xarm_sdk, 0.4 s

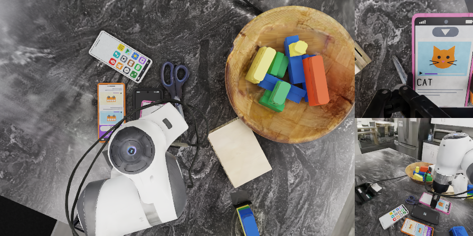R 436 246 118, 1 -3 -100, -11 99 -3, 76. Camera 499 204 972, -1 -1 -100, 25 -97 0
arm.set_servo_cartesian([436.5, 246.4, 118.3, -178.4, 0.4, -173.8])
arm.set_gripper_position(734)

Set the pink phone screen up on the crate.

arm.set_servo_cartesian([432.4, 189.5, 133.3, -179.8, -0.3, -163.4])
arm.set_gripper_position(346)
